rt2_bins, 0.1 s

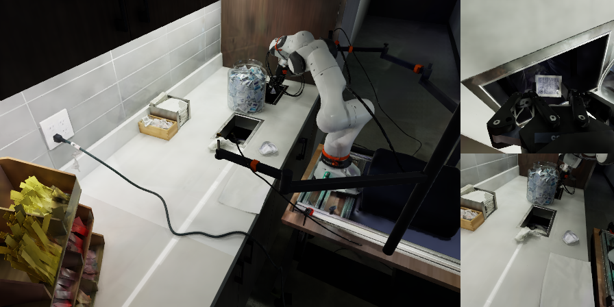R 517 -551 15, 28 19 -94, 24 94 26, 55. Camera -102 1189 928, 37 -70 -62, -88 -48 2

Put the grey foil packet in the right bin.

0 129 128 126 128 128 128 213
